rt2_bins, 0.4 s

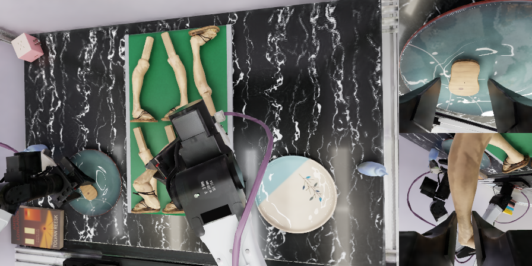R 377 -6 231, -4 67 -74, -80 -46 -38, 20. L 277 323 26, -5 2 -100, 68 -73 -5, 66. Camera 453 -198 705, -1 20 -98, -1 -98 -20

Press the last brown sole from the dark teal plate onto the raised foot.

0 128 128 128 128 128 128 255 129 128 127 128 127 128 182
